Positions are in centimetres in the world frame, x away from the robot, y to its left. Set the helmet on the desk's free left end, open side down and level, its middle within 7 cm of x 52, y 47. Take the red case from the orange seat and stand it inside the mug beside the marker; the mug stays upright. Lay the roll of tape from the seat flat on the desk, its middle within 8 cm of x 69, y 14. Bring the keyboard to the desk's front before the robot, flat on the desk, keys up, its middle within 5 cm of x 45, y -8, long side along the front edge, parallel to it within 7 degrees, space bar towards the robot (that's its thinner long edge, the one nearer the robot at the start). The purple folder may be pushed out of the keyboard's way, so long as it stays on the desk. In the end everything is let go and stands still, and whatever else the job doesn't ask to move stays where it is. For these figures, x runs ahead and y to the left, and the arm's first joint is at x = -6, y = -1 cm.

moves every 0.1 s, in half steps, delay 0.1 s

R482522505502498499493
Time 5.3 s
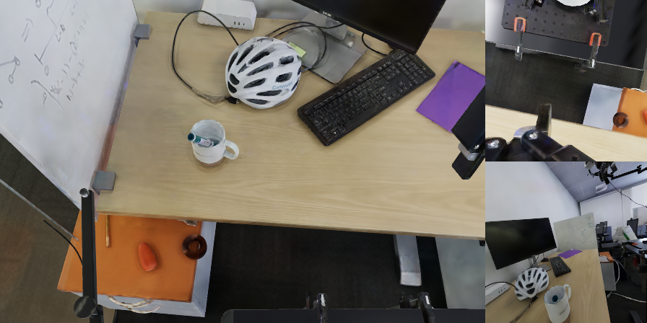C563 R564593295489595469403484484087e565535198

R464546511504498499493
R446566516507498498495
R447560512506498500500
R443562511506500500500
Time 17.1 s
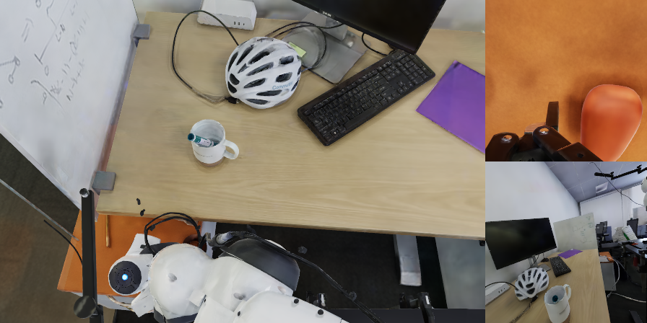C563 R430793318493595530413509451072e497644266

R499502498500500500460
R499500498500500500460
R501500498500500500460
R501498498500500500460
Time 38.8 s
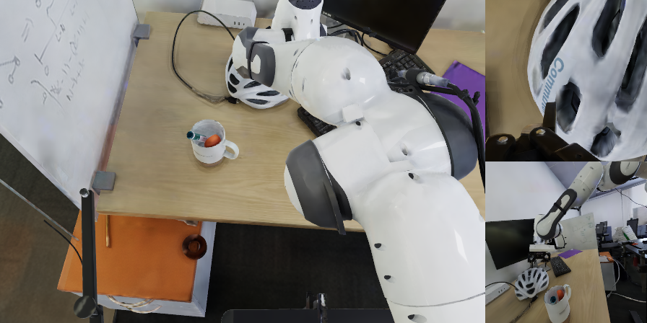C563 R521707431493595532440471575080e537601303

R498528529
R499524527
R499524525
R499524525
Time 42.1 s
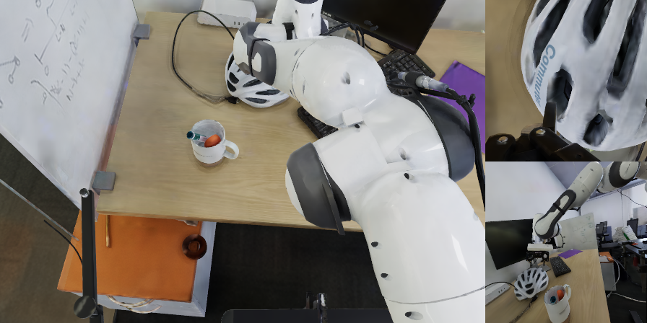C563 R522705434494594533442470575080e537602303

R504494478
R511510476
R516522480494502498500
R514524485
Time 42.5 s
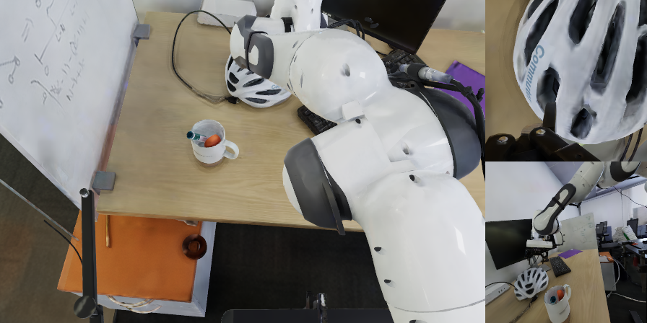C563 R520700434493594534441468574080e536597302

R508518494
R500508500
R496502505
R494500507
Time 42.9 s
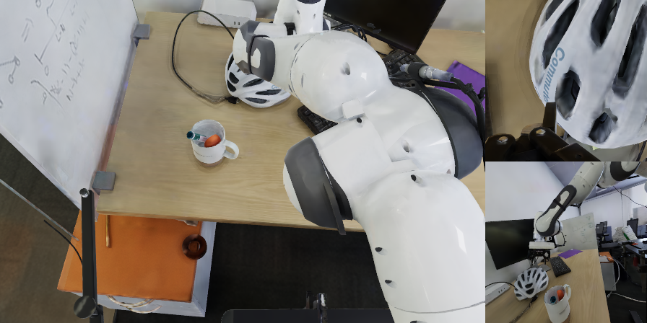C563 R522703431494594532441470575080e536597302

R496500507
R498500508
R498500508
R500500508
R498500508
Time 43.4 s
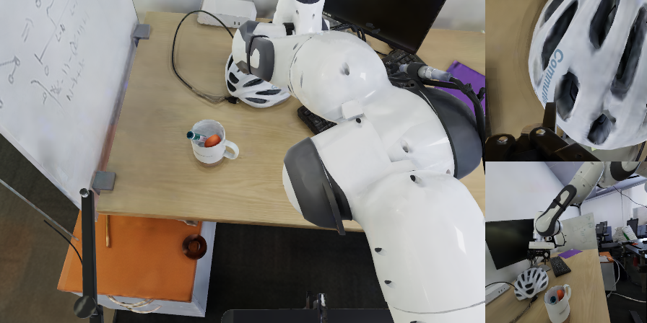C563 R521703431493594532441470575080e536597302

R500502506
R499504504
R501506502
R501506502
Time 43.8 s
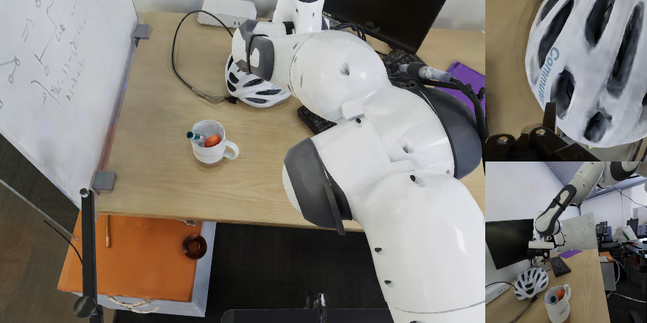C563 R521702432493594533441470575080e536597302

R501504502
hold
hold
hold
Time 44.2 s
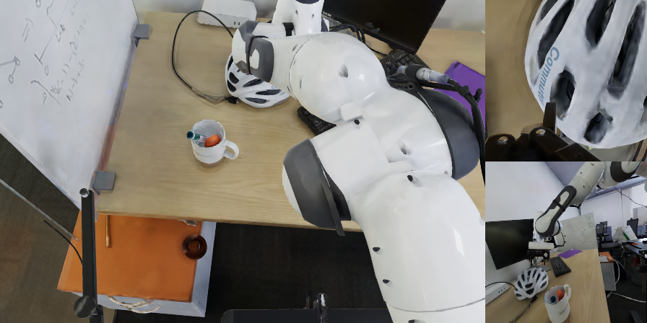C563 R521703432494594533441470575080e536598302

hold
hold
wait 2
R496514505501504496500
R492528512504506493500
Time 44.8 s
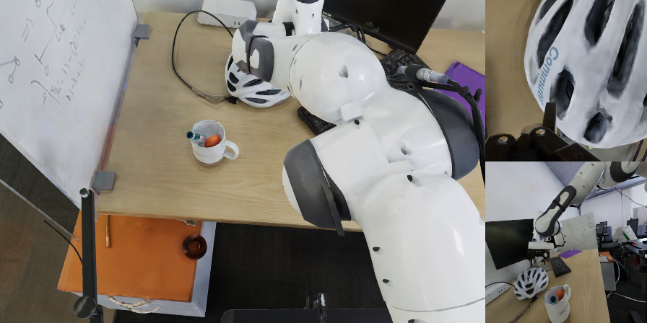C563 R521703433494594533441470575080e536599302

R492528512504504493500
R490532514504502493500
R489530516506502493500
R494520515506502493500
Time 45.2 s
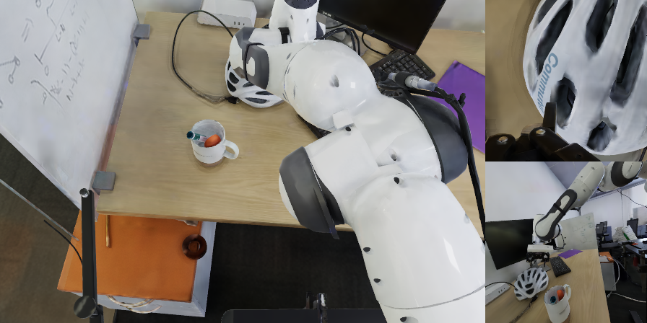C563 R521706433495594534443470576080e535602303

R496518513506500493500
R498516514504500495500
R499510512504500495500
R499512512
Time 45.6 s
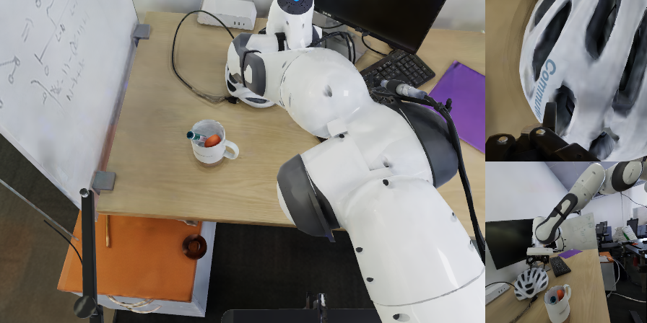C563 R520709434497594535443470577080e534606303

R499514510
R500512508
R502514509
R503516511
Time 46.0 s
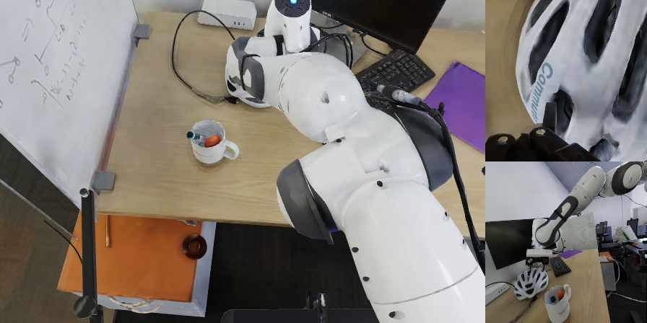C563 R519711435497594535443469577080e535610303

R504512509
R504510509
R507506506
R507504506
